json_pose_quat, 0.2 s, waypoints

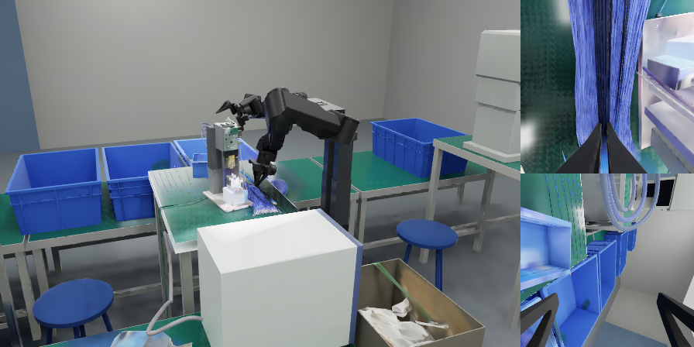R 364 -239 240, 93 1 -37, 37 0 93, 99. L 314 96 53, 29 0 -96, 96 6 28, 5. Camera 891 1754 739, -32 -88 -34, -94 34 0
{"right": {"position": [0.364, -0.239, 0.240], "rotation": [0.392, 0.583, 0.590, 0.399], "gripper": 0.099}, "left": {"position": [0.314, 0.096, 0.053], "rotation": [0.106, 0.679, 0.720, 0.098], "gripper": 0.005}}

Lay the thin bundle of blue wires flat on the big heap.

{"left": {"position": [0.317, 0.097, 0.041], "rotation": [0.098, 0.692, 0.709, 0.093], "gripper": 0.000}}
